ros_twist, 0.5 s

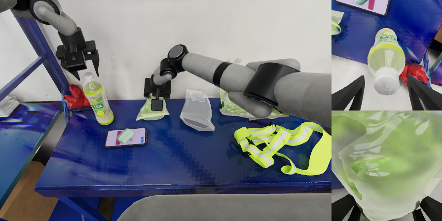R 609 114 43, 31 13 -94, -2 99 14, 57. L 518 319 222, 0 1 -100, -35 94 1, 55. Base. Camera 66 62 505, 71 2 -71, 0 -100 -3

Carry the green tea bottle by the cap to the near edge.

right_twist: {linear: {x: -0.001, y: 0.000, z: -0.006}, angular: {x: 0.01, y: 0.01, z: 0.00}}
right_gripper: {position: 0.090}
left_twist: {linear: {x: 0.000, y: 0.000, z: 0.000}, angular: {x: 0.00, y: 0.00, z: 0.00}}
left_gripper: {position: 0.000}
cmd_vel: {linear: {x: 0.000, y: 0.000}, angular: {z: 0.000}}
